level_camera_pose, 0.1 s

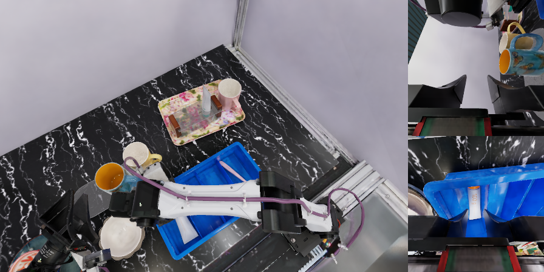R -84 692 76, 4 97 24, 88 -14 46, 40. L -304 547 89, 51 -7 86, 6 100 4, 56. Camera 757, 0 91 42, 100 0 0
R479673269504597524588486546040 L424637272551493586506600504056

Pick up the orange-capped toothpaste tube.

R480673270504597524588485546041
